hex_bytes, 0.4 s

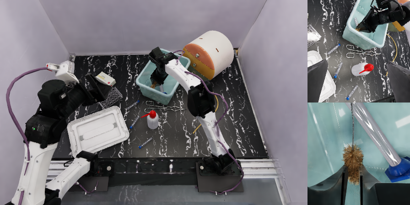R -1 873 638, -11 94 33, 82 28 -51, 16. L -214 575 396, 32 32 89, 86 -49 -13, 90. Camera 949, -1 86 50, 100 1 0

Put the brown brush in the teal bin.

7CE83E8A97F47FE80AFFF800800800800800800000
